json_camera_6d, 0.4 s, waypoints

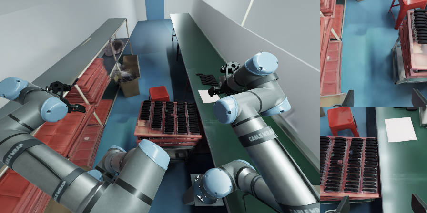R 327 -64 672, 4 22 97, 100 -2 -4, 87. L -465 28 681, 2 28 96, 100 1 -3, 82. Camera 902, -3 -66 -75
{"right": {"position": [0.327, -0.064, 0.672], "rotation": [-0.012, -0.975, 0.223, 0.999, -0.020, -0.035], "gripper": 0.087}, "left": {"position": [-0.465, 0.028, 0.681], "rotation": [0.013, -0.959, 0.283, 1.000, 0.006, -0.025], "gripper": 0.082}}

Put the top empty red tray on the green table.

{"right": {"position": [0.327, -0.064, 0.672], "rotation": [-0.012, -0.975, 0.223, 0.999, -0.020, -0.035], "gripper": 0.087}, "left": {"position": [-0.581, 0.158, 0.676], "rotation": [0.027, -0.909, 0.415, 1.000, 0.025, -0.009], "gripper": 0.075}}
